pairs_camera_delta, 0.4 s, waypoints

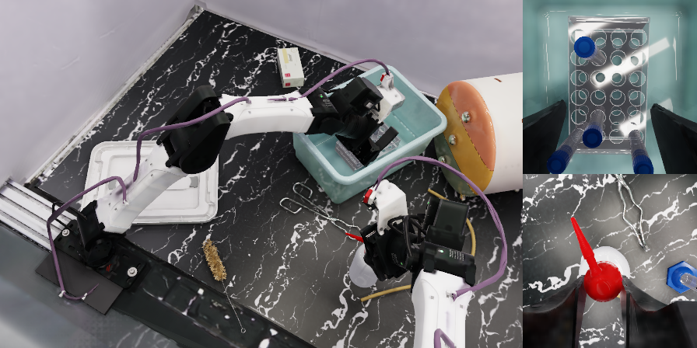R 209 142 916, -38 -12 92, 83 -48 29, 33. L 232 -74 1142, 60 6 80, 54 71 -45, 85. Camera 975, 0 -53 -85

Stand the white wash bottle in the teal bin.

R: position x=-3 y=-45 z=-61 rotation rx=-3.4 ry=+0.0 rz=+2.6 grip=-33 | L: position x=-48 y=-22 z=-80 rotation rx=-2.6 ry=-4.4 rz=+4.9 grip=-1
